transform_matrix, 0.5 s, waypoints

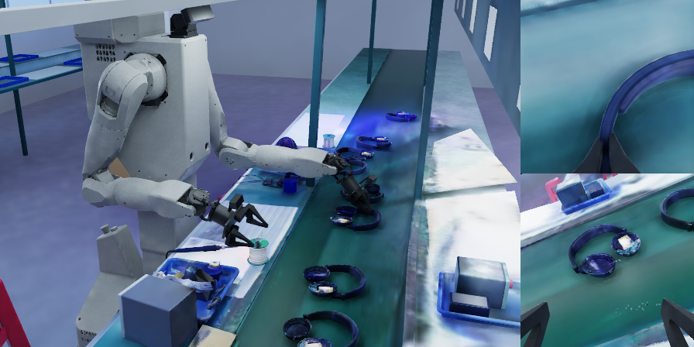R 451 -252 131, 94 -2 -33, -13 -94 -31, 89. L 689 304 16, 67 -17 -72, -24 -97 0, 5. Camera 982 -1645 868, -33 88 -34, 94 35 0
right matrix: 0.307 -0.127 0.943 0.451 -0.336 -0.942 -0.018 -0.252 0.890 -0.312 -0.332 0.131; gripper: 0.089
left matrix: 0.699 -0.241 0.673 0.689 -0.171 -0.971 -0.170 0.304 0.694 0.004 -0.720 0.016; gripper: 0.005

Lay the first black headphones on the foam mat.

right matrix: 0.306 -0.127 0.943 0.451 -0.336 -0.942 -0.018 -0.254 0.891 -0.312 -0.331 0.129
left matrix: 0.696 -0.243 0.676 0.688 -0.172 -0.970 -0.172 0.301 0.697 0.004 -0.717 0.060; gripper: 0.000
